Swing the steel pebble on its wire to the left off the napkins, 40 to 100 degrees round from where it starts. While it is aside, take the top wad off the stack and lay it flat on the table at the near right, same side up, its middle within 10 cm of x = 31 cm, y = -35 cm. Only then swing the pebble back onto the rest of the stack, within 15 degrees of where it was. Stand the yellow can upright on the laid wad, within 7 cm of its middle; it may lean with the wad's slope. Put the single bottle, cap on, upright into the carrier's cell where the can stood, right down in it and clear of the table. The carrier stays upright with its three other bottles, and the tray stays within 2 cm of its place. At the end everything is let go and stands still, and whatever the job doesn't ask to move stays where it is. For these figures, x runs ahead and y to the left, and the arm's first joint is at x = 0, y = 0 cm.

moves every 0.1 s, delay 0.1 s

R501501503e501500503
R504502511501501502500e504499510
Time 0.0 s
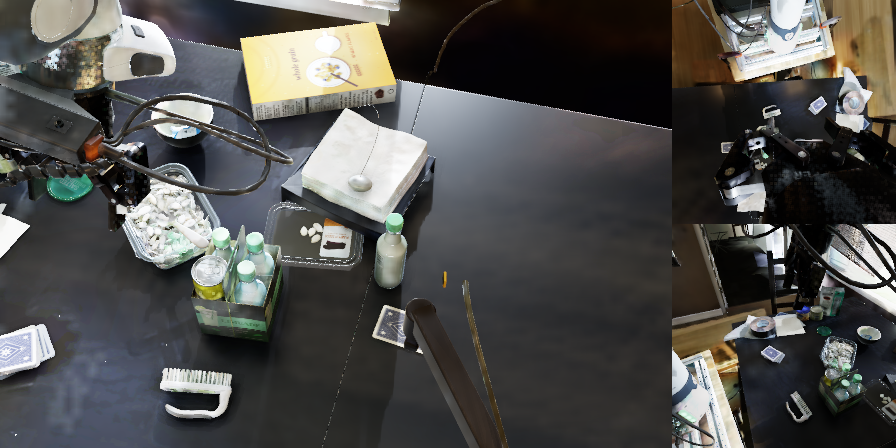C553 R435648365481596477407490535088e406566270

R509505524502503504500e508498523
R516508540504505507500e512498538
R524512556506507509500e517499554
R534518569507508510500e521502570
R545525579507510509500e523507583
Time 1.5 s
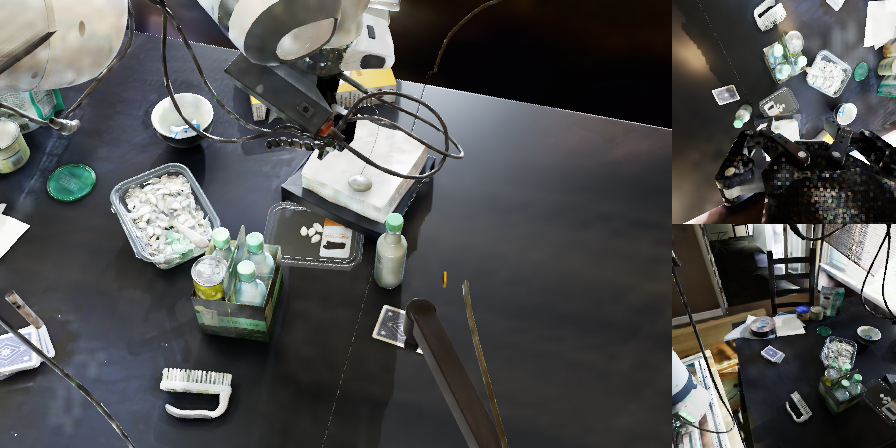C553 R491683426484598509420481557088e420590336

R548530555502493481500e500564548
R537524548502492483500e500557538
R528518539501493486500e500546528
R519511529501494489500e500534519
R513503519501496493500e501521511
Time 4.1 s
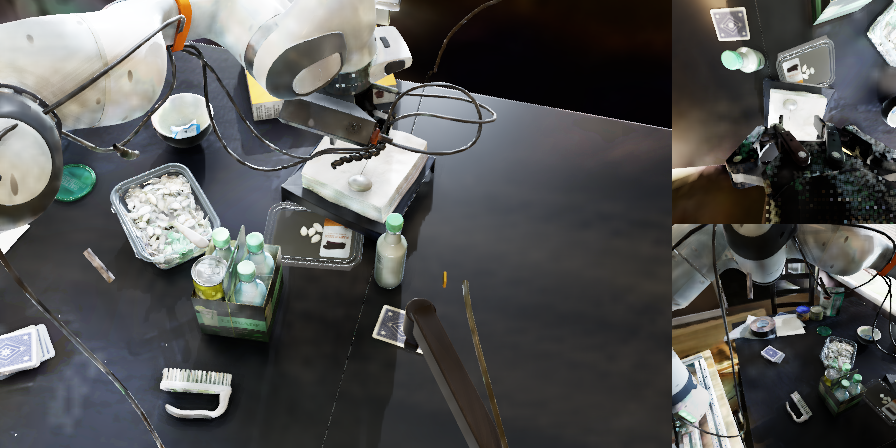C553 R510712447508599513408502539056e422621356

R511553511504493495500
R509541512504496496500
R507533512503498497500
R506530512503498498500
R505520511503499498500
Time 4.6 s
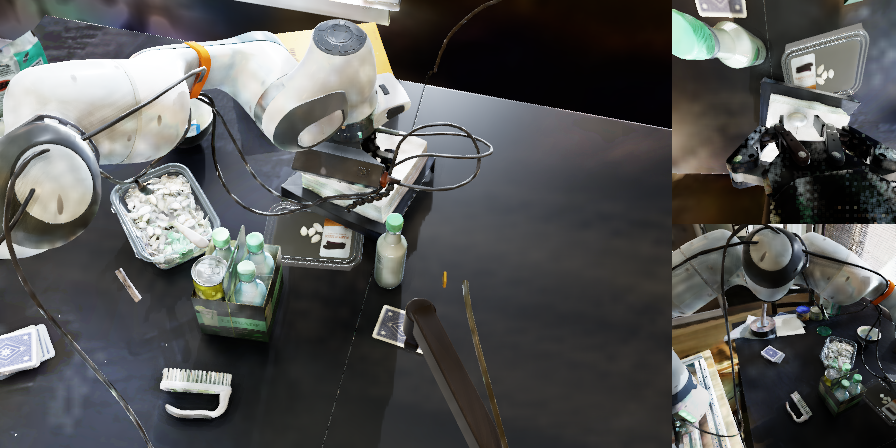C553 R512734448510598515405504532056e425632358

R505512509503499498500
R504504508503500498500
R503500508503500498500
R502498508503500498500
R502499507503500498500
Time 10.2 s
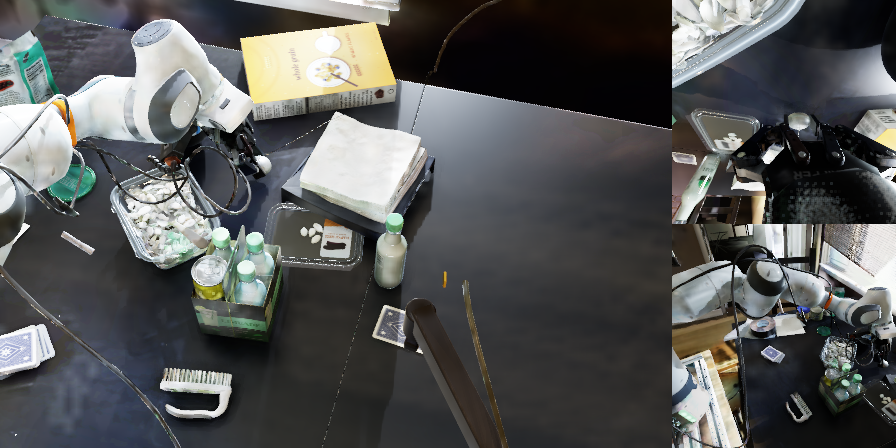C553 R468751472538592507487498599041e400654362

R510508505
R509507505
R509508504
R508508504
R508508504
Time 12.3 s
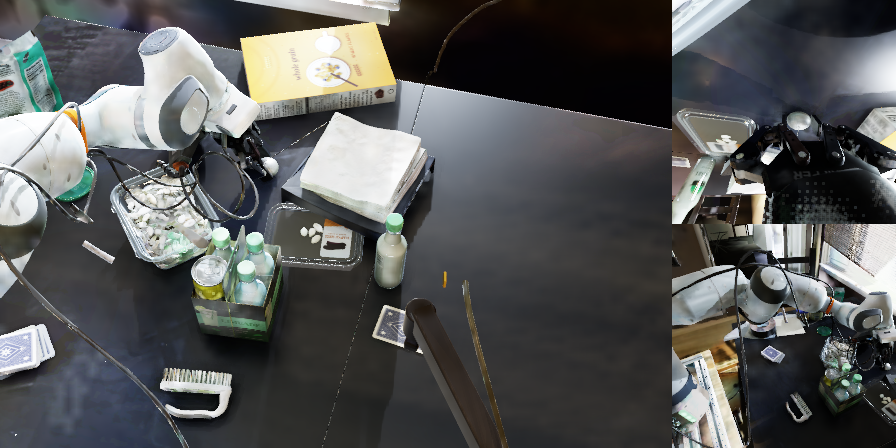C553 R471753474539592508487496599049e404657362

R498499500
R497499500
R497499500
R498499500
R499498501
hold
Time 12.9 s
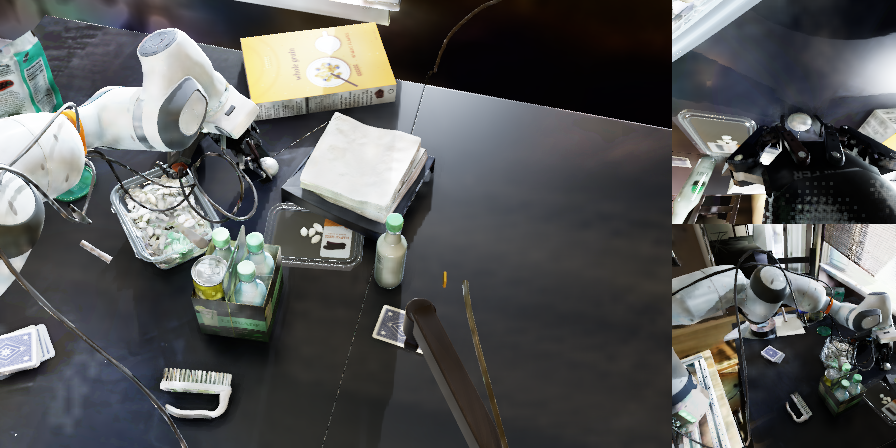C553 R471753473539592508487497599052e403657362

hold
R500480500
R499461500
R498441499
R495428498
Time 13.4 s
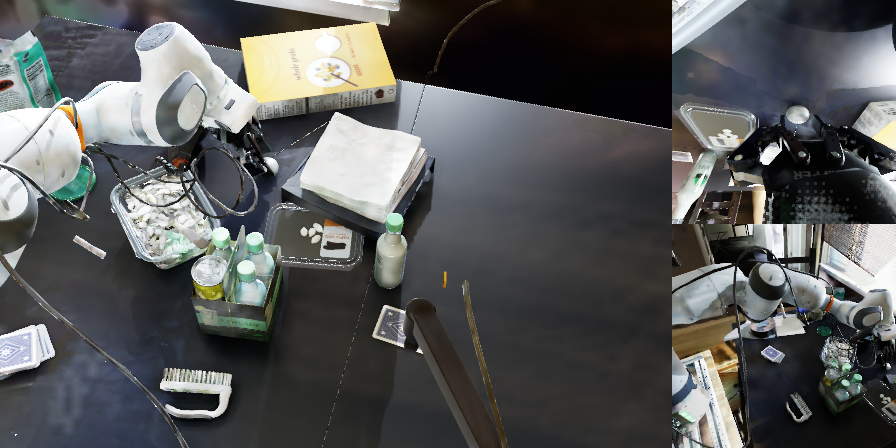C553 R472748475541591509488495599052e402654362

R506434485501503507505
R518444471502508511505
R539467454506515518505
R553483443509520522500
R561494438513523525500
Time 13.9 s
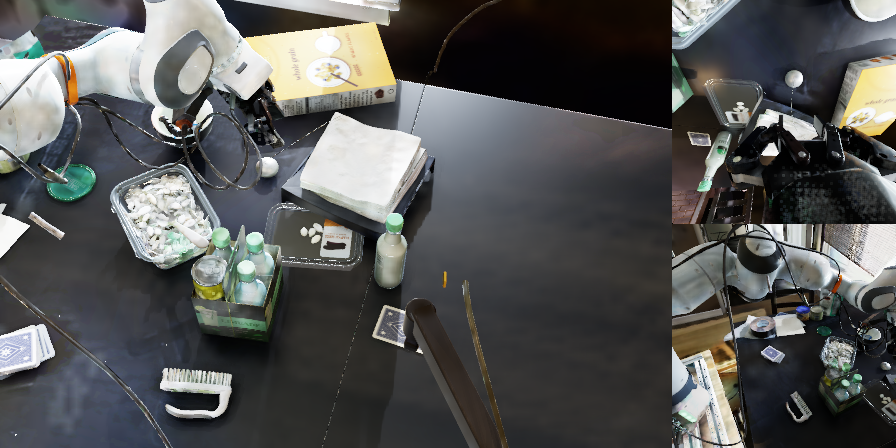C553 R481726469536593511500488599057e399638362

R563497441516523526500
R555502450516521524500
R546504459515518522500
R527515478512511515500
R513526493508504510500
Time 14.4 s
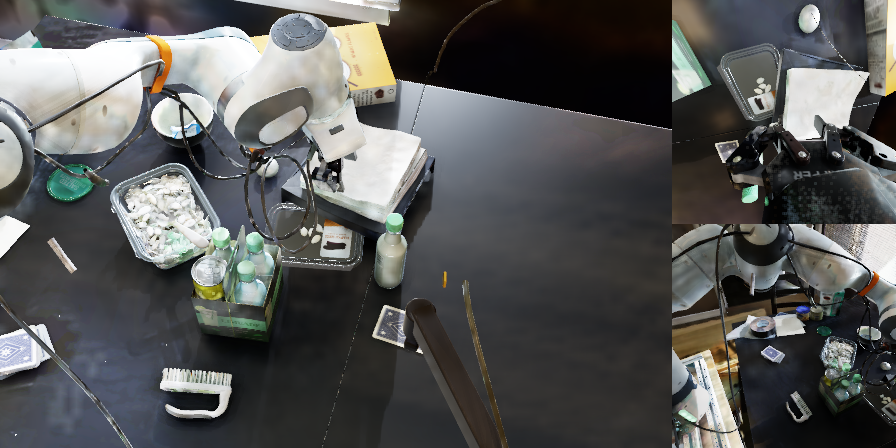C553 R510728445515597519538477589058e413628360

R502531504506500506500
R499533508504498503500
R500527509503497501500
R502520508503497501500
R503515509503497501500
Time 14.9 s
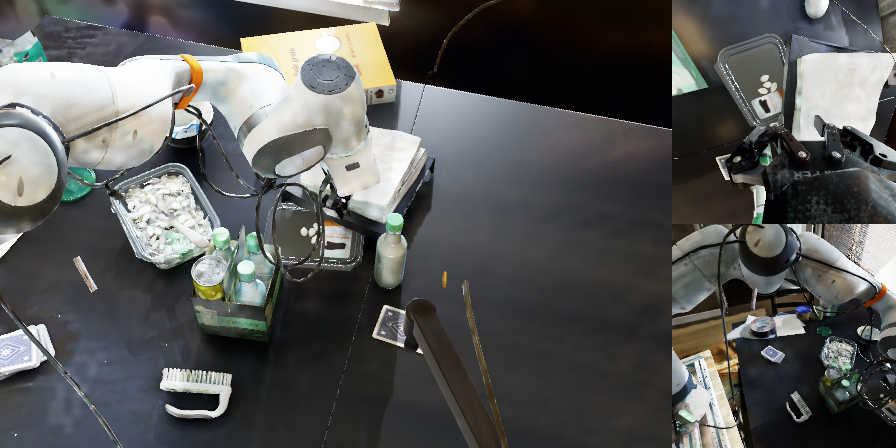C553 R510737442512597520542477588058e417629359

R504511510504497501500
R503507507504497501500
R501505504503497501500
R500503500503497501500
R498503496503497501500
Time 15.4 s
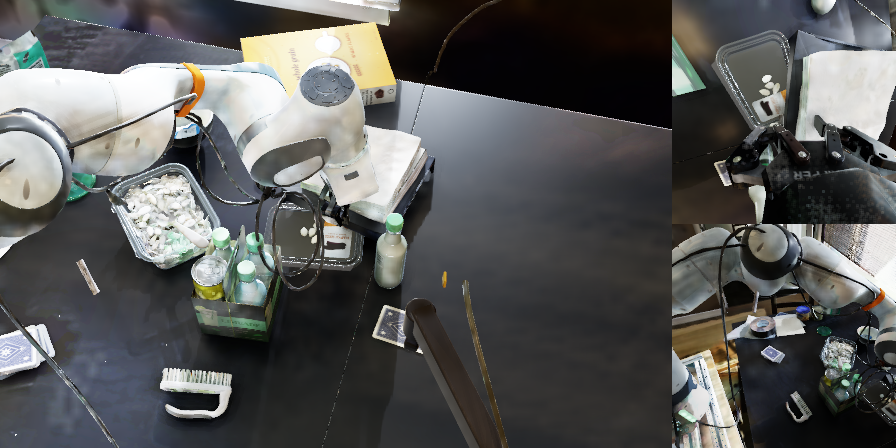C553 R509741442511597521541477588058e417631360

R496502493503497501500
R494501491502497501500
R491499489502498501500
R489499488502498502500
R488499487502498502500
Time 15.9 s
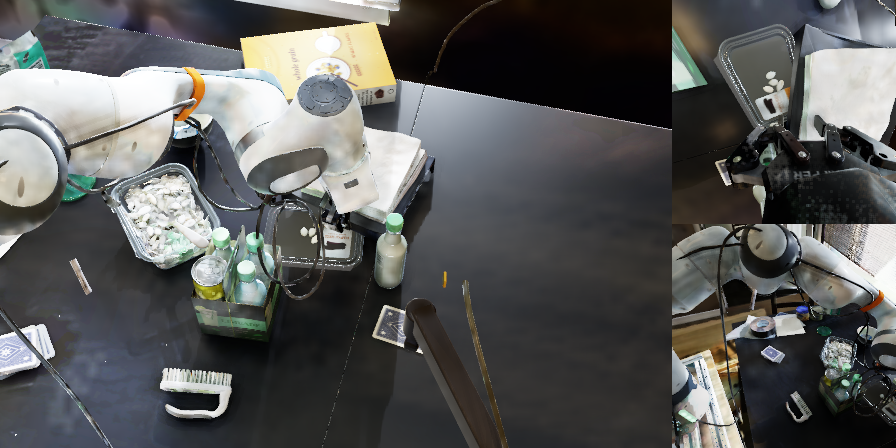C553 R510742439513597521541475588058e416630360

R488499487502498502500
R488499487502497503500
R487499487502497503500
R489486490502498503500
R490473493502498502500
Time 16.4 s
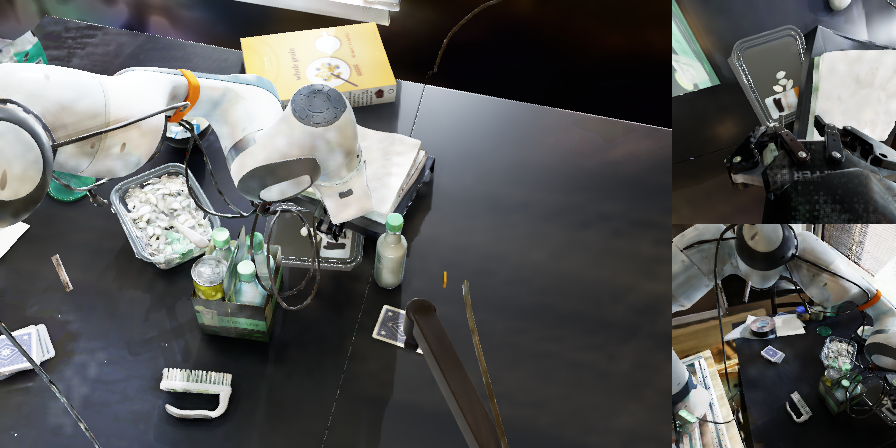C553 R508741435513597521541475588058e414626359

R493463506506498500460
R496457517510497498460
R499460535517497495460
R502464548523497492460
R503470556527497490464
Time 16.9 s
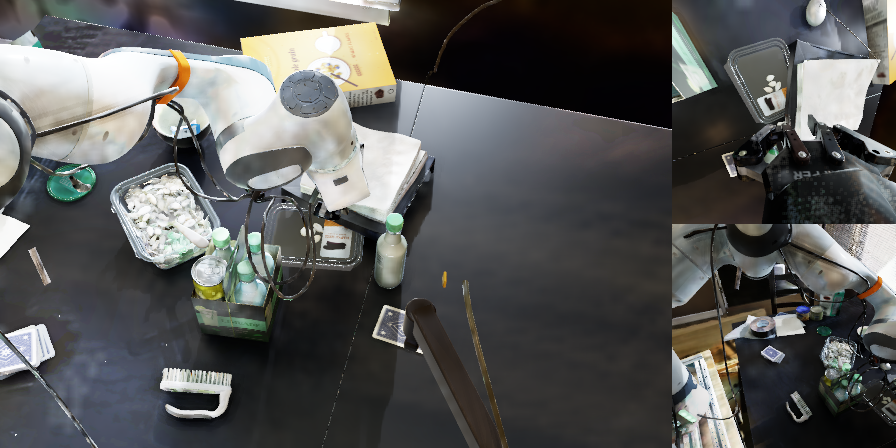C553 R508730440517594531540465585031e412620357

R504473560528497489473
R508472564529497489482
R513469567529497489492
R515474550521497492500
R515483533513498494500
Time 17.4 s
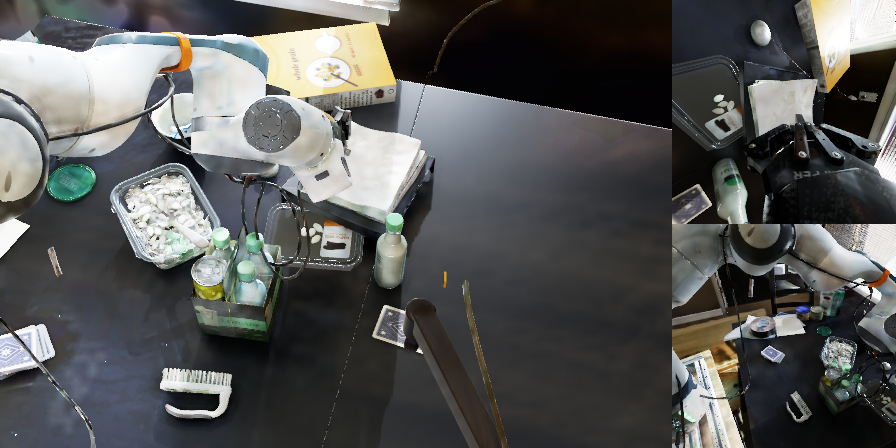C553 R507722459528575560532434568000e414620357

R514491519507499496500
R510496514504499497500
R508498512503499498500
R507498511503499498500
R507498509503499499500
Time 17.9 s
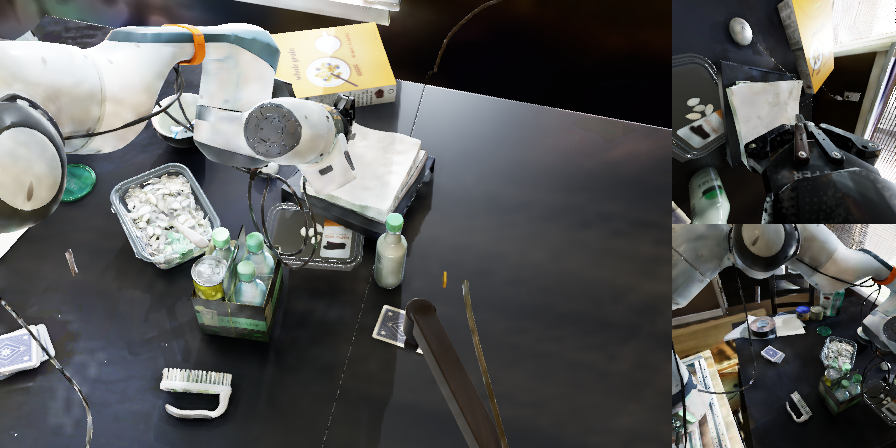C553 R509719464530570565529429564000e417622357

R506498507
R503498504
R500498502
R498499501
R497500500
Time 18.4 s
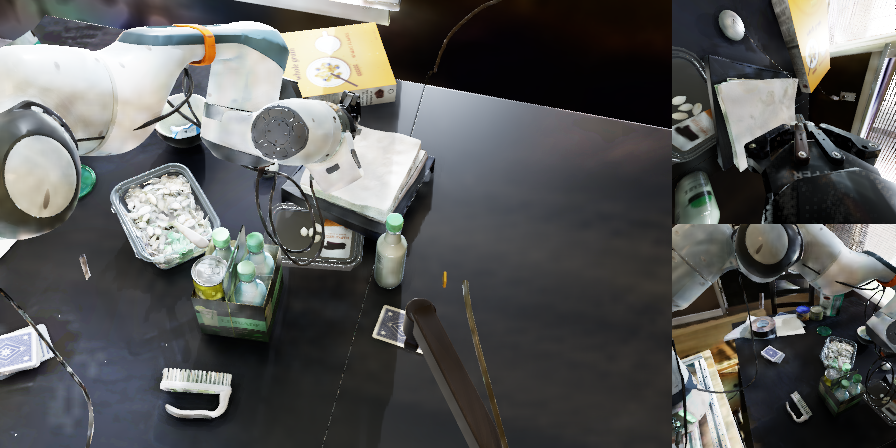C553 R511718466530568567528427562000e419624357

R498500499
R498500498
R499500498
R499500498
R499500498
R499500498
R499500498
R500504512
R501508525500499499500
R503512539
R506516547501500499500
R509519550
